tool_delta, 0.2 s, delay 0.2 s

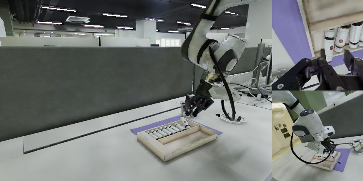R 245 269 677, -32 91 26, -91 -23 -34, 33. Camera 354, -1 22 97, 100 2 0

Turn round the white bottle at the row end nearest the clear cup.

R499498507501500500499
